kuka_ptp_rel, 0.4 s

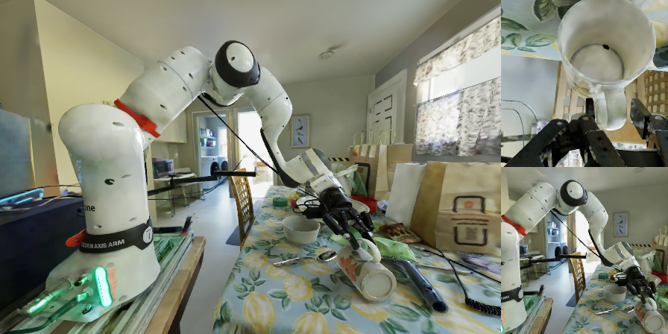R joints 28 43 -9 -101 -50 108 141, 589 8 100, 0 -84 -55, 100 0 0, 41. Camera 278 -375 347, 6 99 -9, 100 -6 -3

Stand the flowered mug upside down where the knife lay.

PTP_REL {A1 -0.36, A2 -0.45, A3 0.11, A4 -0.38, A5 0.22, A6 0.51, A7 -0.33}
GRIP(44.1)
